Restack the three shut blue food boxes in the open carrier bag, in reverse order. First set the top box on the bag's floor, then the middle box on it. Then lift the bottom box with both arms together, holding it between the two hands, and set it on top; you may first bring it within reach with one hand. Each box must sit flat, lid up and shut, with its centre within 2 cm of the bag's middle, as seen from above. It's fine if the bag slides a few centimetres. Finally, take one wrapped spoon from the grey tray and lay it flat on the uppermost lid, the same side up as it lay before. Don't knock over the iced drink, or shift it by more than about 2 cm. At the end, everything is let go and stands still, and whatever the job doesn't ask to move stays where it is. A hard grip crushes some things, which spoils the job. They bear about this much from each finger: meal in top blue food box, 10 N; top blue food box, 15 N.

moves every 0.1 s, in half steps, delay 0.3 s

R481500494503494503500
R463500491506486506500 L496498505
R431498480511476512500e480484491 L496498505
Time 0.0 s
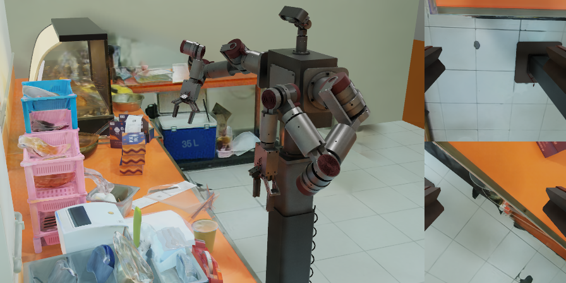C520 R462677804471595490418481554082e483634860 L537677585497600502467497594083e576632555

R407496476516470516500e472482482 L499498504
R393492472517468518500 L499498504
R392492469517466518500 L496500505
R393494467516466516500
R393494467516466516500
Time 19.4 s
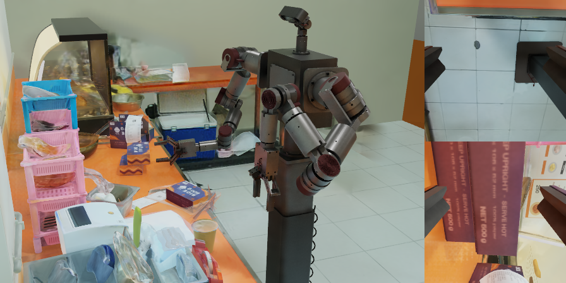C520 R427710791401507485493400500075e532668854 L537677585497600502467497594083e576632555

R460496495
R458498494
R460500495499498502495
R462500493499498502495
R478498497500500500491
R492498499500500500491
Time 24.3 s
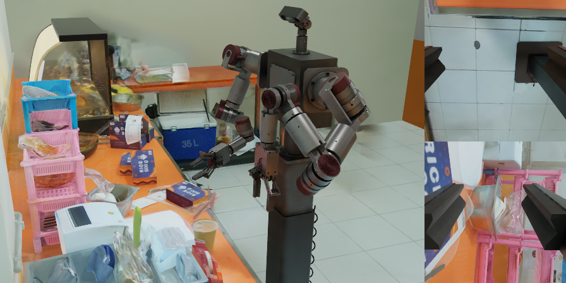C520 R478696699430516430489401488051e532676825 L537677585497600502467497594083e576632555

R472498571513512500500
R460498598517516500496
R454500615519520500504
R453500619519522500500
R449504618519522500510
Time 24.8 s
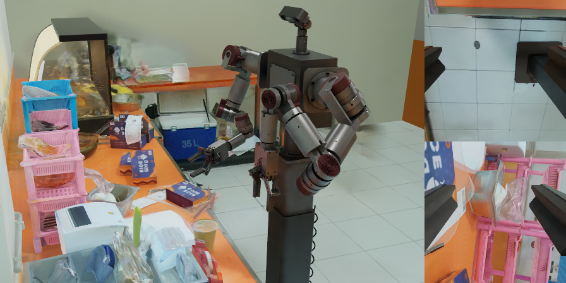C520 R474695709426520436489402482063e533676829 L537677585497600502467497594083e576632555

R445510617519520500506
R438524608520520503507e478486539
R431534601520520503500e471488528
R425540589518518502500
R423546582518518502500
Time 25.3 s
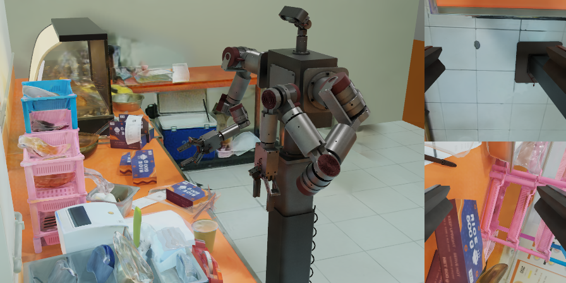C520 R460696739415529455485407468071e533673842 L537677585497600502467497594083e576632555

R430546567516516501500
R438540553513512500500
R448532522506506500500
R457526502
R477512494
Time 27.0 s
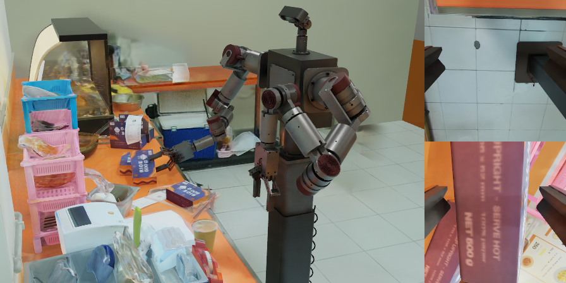C520 R425714759408532476481413455074e519671841 L537677585497600502467497594083e576632555

R502490494499494515495
R502492494500492513495
R501496498500496506491
R500498500501498503491
R500500500500500500491
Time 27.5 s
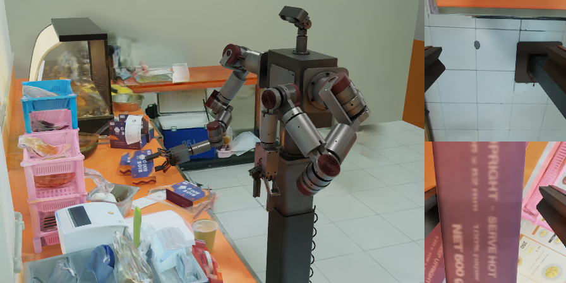C520 R422713757407522472492410457074e518671840 L537677585497600502467497594083e576632555

R500500500500500500491
R500500500500500500491
R500500500500500500491
R500498500500500500493
R500500500500500500495
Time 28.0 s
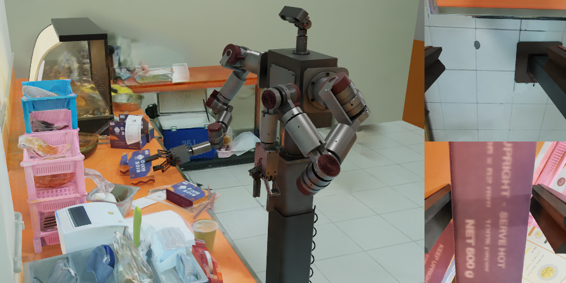C520 R422713756407520470495410457058e518671840 L537677585497600502467497594083e576632555

hold
hold
R500488500497500501506
R501478498496500501500
R503476497484496499500
R506476496473494497500
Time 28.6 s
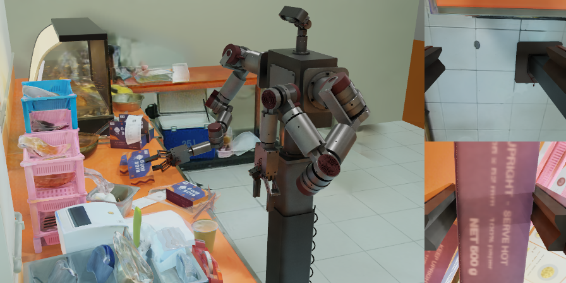C520 R422713756407520470495410457054e518671840 L537677585497600502467497594083e576632555

R506478496473494499500
R506478494471494498500
R508478494471494498500
R508476494473494499500
R506478494477494499500e489492513
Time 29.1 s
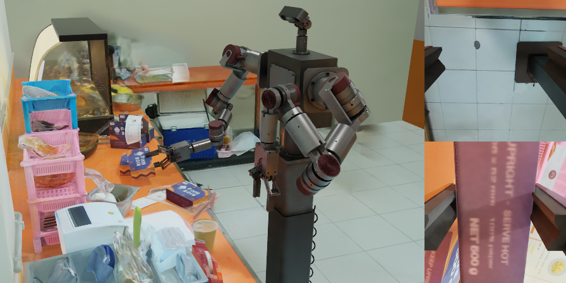C520 R423707755408515464495404474054e518670845 L537677585497600502467497594083e576632555

R506482496479494499500e488492511
R501488498489498501500
R500496500
hold
hold
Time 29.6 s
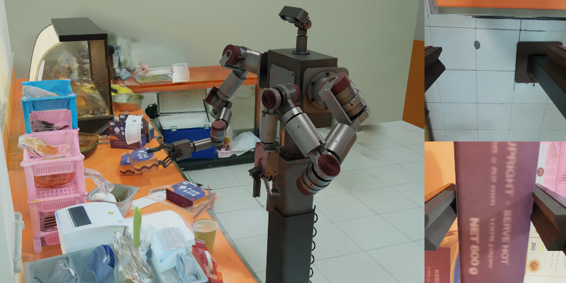C520 R426702753411507456493400498054e517668849 L537677585497600502467497594083e576632555

hold
R514494484500496500500
R530490468501492498500
R556484441501486496500
R575480422503482497500
R583476412502480494500
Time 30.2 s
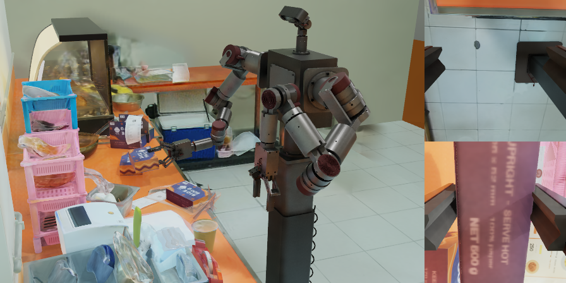C520 R427701751411507455493400498054e517668848 L537677585497600502467497594083e576632555

R586476409502480494500
R589480408502480494500
R589486406502478494500
R589494406502476494500e493510466
R587498407502476494500e492510461
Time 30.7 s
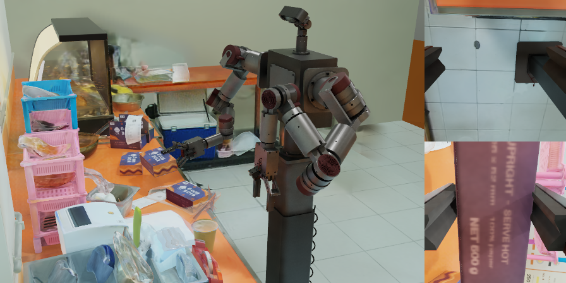C520 R447696731420512441491401492053e519670845 L537677585497600502467497594083e576632555

R584502408504476495500
R583504412504478495500
R561504434502484494500
R542502453499488496500
R520500477501494498500
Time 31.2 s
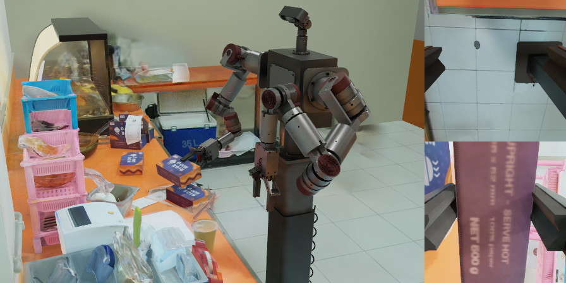C520 R469696708435518427489402485053e519672837 L537677585497600502467497594083e576632555

R507498492e511502498
Re512502502
hold
hold
hold
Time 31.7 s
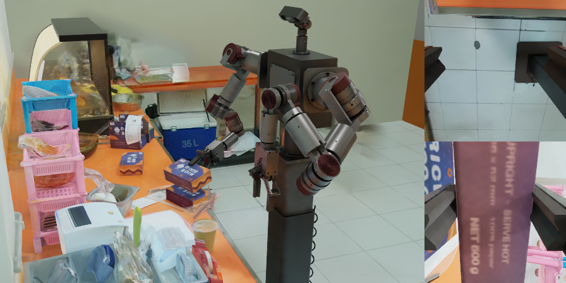C520 R477696700440520422488402484053e519673832 L537677585497600502467497594083e576632555

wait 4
R500524500
R497546501501502503500
R500544500
R503530499
R501514498503500497514e517502500
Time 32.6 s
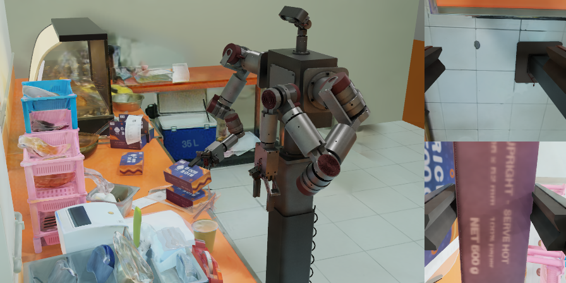C520 R476699700440520423488402484053e520674832 L537677585497600502467497594083e576632555

R497504497506500494500e509502499
R498498495505500491500
R496498494507500492495
R493498496507500492500
R493498496504500493500
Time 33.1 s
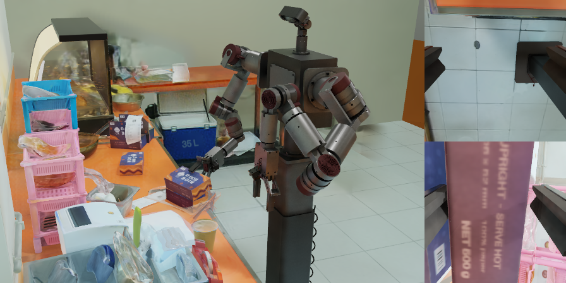C520 R477705699441524423486403480065e523675831 L537677585497600502467497594083e576632555

R499498502504500493505
R507500511507502492505
R508500513507502492505
R510500514507500492500
R512496519507500492500
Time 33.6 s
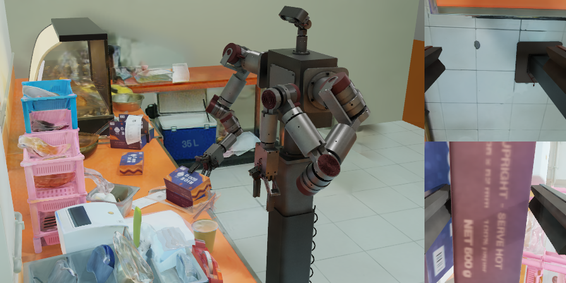C520 R476705699442532425480405474063e519674829 L537677585497600502467497594083e576632555

R515490524506500494500
R517486525503500497506
R519486525501500498506
R511494517
R502500505
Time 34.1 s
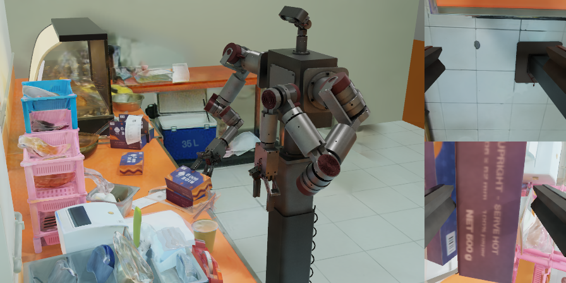C520 R480703703445540427475408469067e517673831 L537677585497600502467497594083e576632555

hold
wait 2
R495496515503508497500
R490490530509516492500
R487480544513524486500
R484474554515530482500
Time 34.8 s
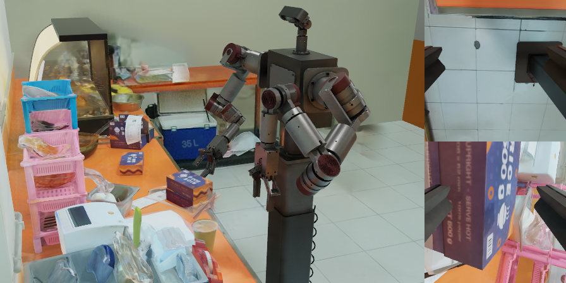C520 R481701706444541428474409469071e518673832 L537677585497600502467497594083e576632555

R482472557514534477505
R479472562512538477505
R465476564504542476505
R452482566496546475500
R438494563486546480500
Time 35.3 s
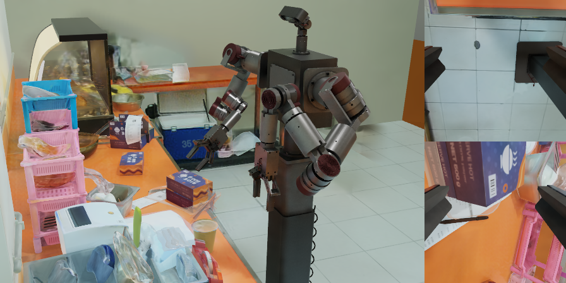C520 R476697721435558451452419466073e524675821 L537677585497600502467497594083e576632555

R431504559478544484500
R426512561478544484500
R424512561478544484500
R424510561478542484500
R426512561475542485500e475494506
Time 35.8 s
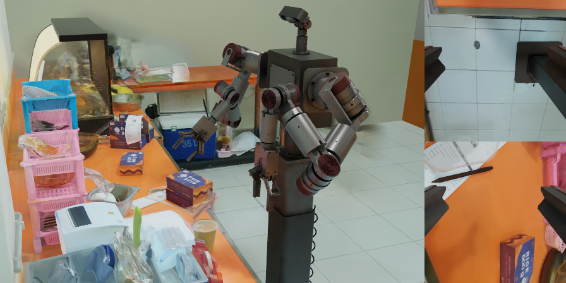C520 R460694737432567471430429499076e526675811 L537677585497600502467497594083e576632555

R427512559475544485500e471494505
R424510561477544486500
R423508558477544486500
R425510559475542485500
R425508559475542485500
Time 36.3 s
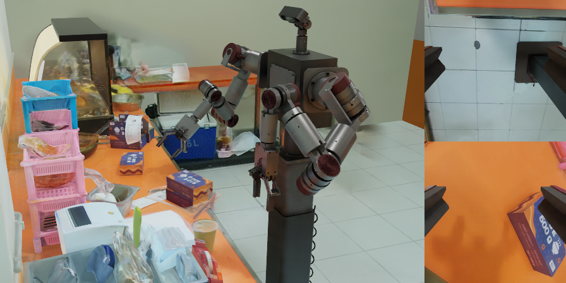C520 R441697753433573483429444543076e522674812 L537677585497600502467497594083e576632555

R425508559475544485500
R424508556475544485500
R424508556475542485500e439474492
R424506556475542485500e434470496
R422504560477544486500
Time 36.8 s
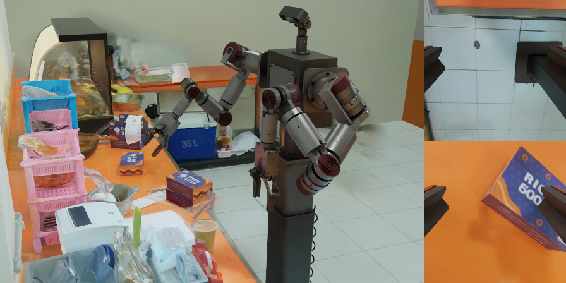C520 R423700768438578492445465576076e514671808 L537677585497600502467497594083e576632555

R426504557477542486500
R427504553477540486500
R444500540482530490500
R461498527489520494500
R481498512494510498500
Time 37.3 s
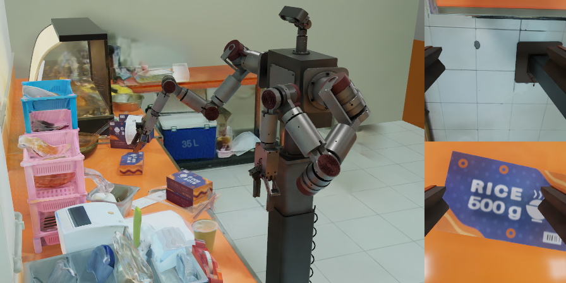C520 R403704784449586496480493598076e498663805 L537677585497600502467497594083e576632555

R492498504
hold
hold
hold
R482510498
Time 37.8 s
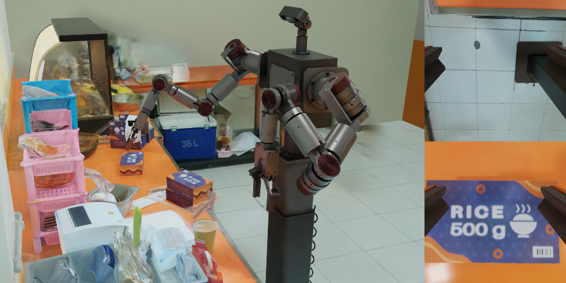C520 R396704789452588496493500600076e491658805 L537677585497600502467497594083e576632555

R463524496
R441536493
R425546491
R443550493
R467552497
R498546499
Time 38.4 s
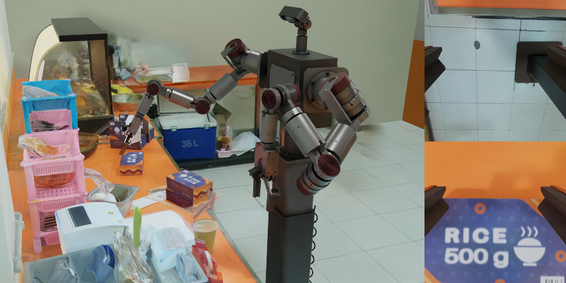C520 R389709788452588496492500600076e489655804 L537677585497600502467497594083e576632555

R518532502
R544518502501498498500
R566508499501492498500
R576506501501490498500
R582510503501490498500
